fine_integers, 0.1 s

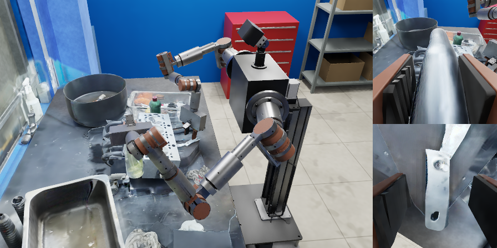R 267 -25 116, 12 9 -99, 61 -79 0, 47. L 534 328 439, 12 -94 -31, -99 -13 0, 30. Camera 426 1314 1107, -8 -82 -56, -99 10 0
26712,-2502,11610,-29255,-9967,-2192,4667,53436,32803,43893,15478,-13590,11237,2977

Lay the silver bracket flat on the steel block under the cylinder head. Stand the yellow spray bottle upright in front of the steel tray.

26712,-2502,11610,-29255,-9967,-2192,4555,53559,32819,37286,15483,-13542,11161,0
